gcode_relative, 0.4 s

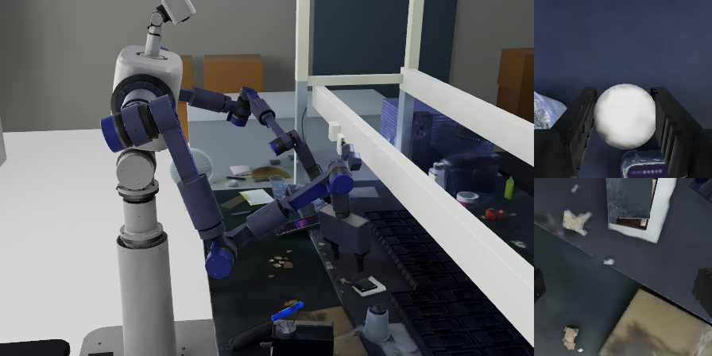R 530 -358 99, 18 10 -98, 51 -86 1, 82. L 598 146 55, 45 0 -89, -1 -100 -1, 28. Camera 122 -1766 869, 12 93 -34, 99 -13 0

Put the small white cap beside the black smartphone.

T1 G91 G1 X0.0 Y0.0 Z0.0 A0.0 B0.0 C0.0 S81.6
T2 G91 G1 X13.3 Y3.2 Z-5.7 A0.3 B0.2 C0.3 S22.1
